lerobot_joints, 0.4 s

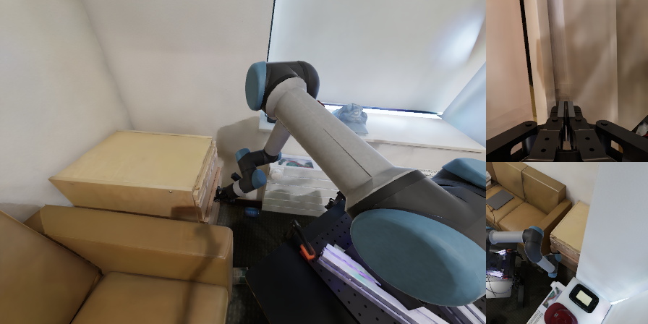R joints -189 -11 82 -10 54 -137, 592 186 -225, 48 51 -71, -48 -52 -71, 1. Camera 73 411 500, 62 -45 -64, -55 -83 5
{"j1.pos": -189.1, "j2.pos": -10.9, "j3.pos": 82.1, "j4.pos": -10.4, "j5.pos": 54.2, "j6.pos": -136.8, "grip.pos": 1}

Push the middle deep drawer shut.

{"j1.pos": -188.1, "j2.pos": -10.3, "j3.pos": 81.0, "j4.pos": -10.5, "j5.pos": 53.7, "j6.pos": -136.0, "grip.pos": 0}
